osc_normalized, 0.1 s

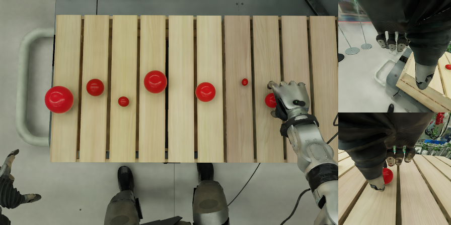R 271 -337 305, -2 1 -100, -100 5 2, 54, tips -12 -71 136, -13 -143 139, 3 -89 86, 15 -87 85, 32 -94 83. L 170 253 375, 2 -42 -90, 93 34 -13, 93, tips -9 50 135, -13 165 126, 9 88 86, 22 90 84, 38 96 78. Camera 183 -59 1105, 12 -2 -99, -14 -99 1

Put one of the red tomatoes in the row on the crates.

[0.001, -0.003, -0.015, 0.000, 0.000, 0.000, -0.17, 0.000, 0.000, 0.000, 0.000, 0.000, 0.000, 0.000, 0.000, 0.000, 0.000, 0.000, 0.000, 0.000, 0.000, 0.000, 0.000, 0.000, 0.000, 0.000, 0.000, 0.000, -1.00, 0.000, 0.000, 0.000, 0.000, 0.000, 0.000, 0.000, 0.000, 0.000, 0.000, 0.000, 0.000, 0.000, 0.000, 0.000]
